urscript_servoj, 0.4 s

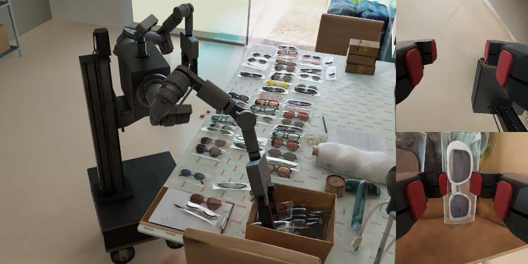R joints 82 50 47 88 -56 39 15, 331 -897 72, 9 -48 -87, -58 -74 35, 21. L joints -149 -62 126 -111 -73 133 -66, 460 434 44, 0 0 -100, 2 -100 0, 106. Torso joints 395. Base. Head -40 40. Camera -343 -1895 1324, 29 77 -56, 94 -35 0
servoj([1.4290, 0.8658, 0.8256, 1.5400, -0.9688, 0.6890, 0.2605]) # right
rq_move(204) # right
servoj([-2.6081, -1.0749, 2.1931, -1.9377, -1.2681, 2.3261, -1.1591]) # left
rq_move(0) # left
set_torso([0.395])
set_base([0.000, 0.000, 0.0000])
set_head([-0.6983, 0.6976])

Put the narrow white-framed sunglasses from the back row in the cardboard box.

rq_move(221) # right
set_head([-0.6963, 0.6972])
